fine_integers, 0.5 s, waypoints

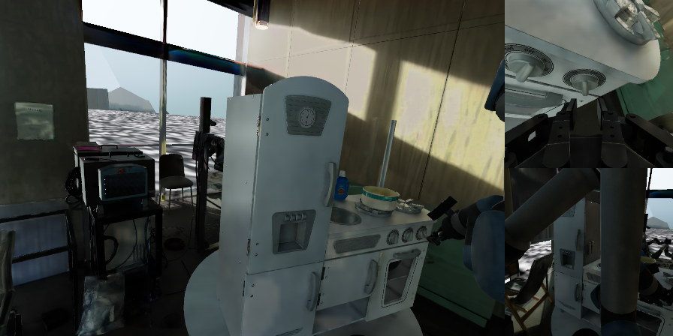R 380 -503 413, 52 -56 -64, -21 -82 54, 26. Camera 143 510 780, 78 -59 -21, -59 -80 8
37989,-50266,41273,24026,-512,7797,2581

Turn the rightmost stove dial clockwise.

39171,-51410,39708,24022,-511,7800,1884
